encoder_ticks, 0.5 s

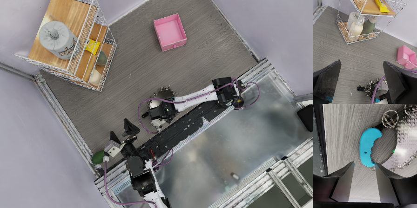R joints 71 117 90 -63 1 -38, 139 24 46, 0 -1 -100, 95 32 0, 46. L joints -12 16 47 -39 -14 -28, 184 291 301, 99 3 -14, 9 -90 42, 85. Camera 90 154 1181, 9 -6 -99, -58 -81 0
2855,3378,3068,1332,2056,1620,46,1908,2232,2581,1607,1886,1732,85

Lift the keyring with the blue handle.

2847,3388,3024,1381,2056,1621,46,1908,2232,2581,1607,1886,1732,85
